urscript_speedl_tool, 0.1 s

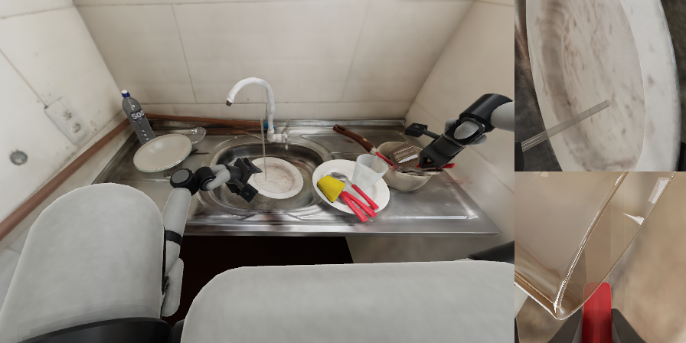R 543 446 464, 11 96 26, 82 -23 52, 13. L -15 524 475, 66 63 41, -53 78 -33, 70. Base. Camera 523, 0 72 70, 100 1 0

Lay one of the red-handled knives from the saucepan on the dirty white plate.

speedl(in_tool([0.004, 0.003, -0.021, 0.00, -0.03, 0.02]), a=5) # right
rq_move(228) # right
speedl(in_tool([0.000, 0.000, 0.000, 0.00, 0.00, 0.00]), a=5) # left
rq_move(56) # left
set_base([0.000, 0.000, 0.00])
